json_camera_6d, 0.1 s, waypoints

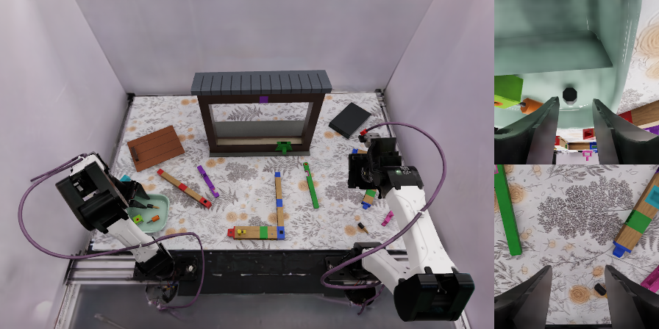R 344 50 883, 3 -7 100, 100 0 -3, 47. L -368 134 1002, 27 51 82, 13 -86 50, 32. Camera 949, -2 -51 -86
{"right": {"position": [0.344, 0.050, 0.883], "rotation": [0.001, -0.998, -0.071, 1.000, 0.003, -0.026], "gripper": 0.047}, "left": {"position": [-0.368, 0.134, 1.002], "rotation": [-0.955, 0.029, 0.294, 0.127, -0.857, 0.499], "gripper": 0.032}}

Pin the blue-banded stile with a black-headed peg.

{"right": {"position": [0.344, 0.048, 0.883], "rotation": [0.009, -0.997, -0.071, 0.999, 0.012, -0.033], "gripper": 0.047}, "left": {"position": [-0.362, 0.145, 1.008], "rotation": [-0.952, 0.049, 0.301, 0.118, -0.851, 0.511], "gripper": 0.032}}
